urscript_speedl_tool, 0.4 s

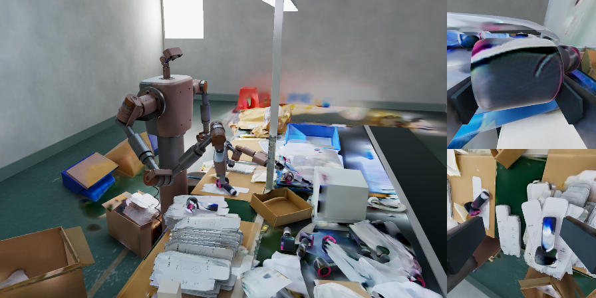R 1 645 1420, 10 91 39, -8 40 -91, 78. L 343 806 1902, 83 23 -50, -50 -6 -86, 62. Camera 907, 0 34 94, 100 0 0

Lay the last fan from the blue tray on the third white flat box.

speedl(in_tool([0.000, 0.000, 0.000, 0.00, 0.00, 0.00]), a=5) # right
rq_move(1) # right
speedl(in_tool([0.023, 0.002, -0.174, 0.00, 0.00, 0.00]), a=5) # left
rq_move(183) # left
